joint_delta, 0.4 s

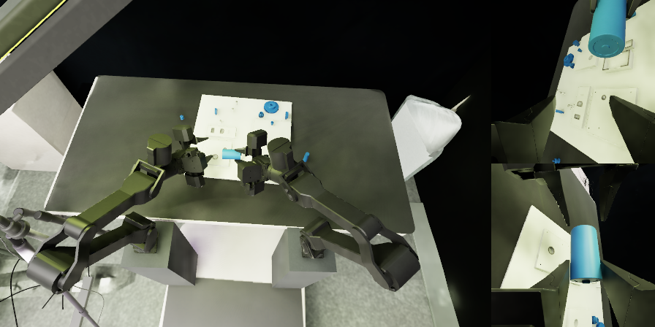R joints 37 56 23 7 -15 -67, 230 -20 149, 54 74 -41, 61 0 79, 26. L joints -25 53 19 10 17 64, 262 78 138, 67 -62 -39, -62 -19 -76, 55. Camera -190 -45 887, 47 0 -88, 3 -100 1

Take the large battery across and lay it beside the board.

R500500500500500500474 L393379461486488610499
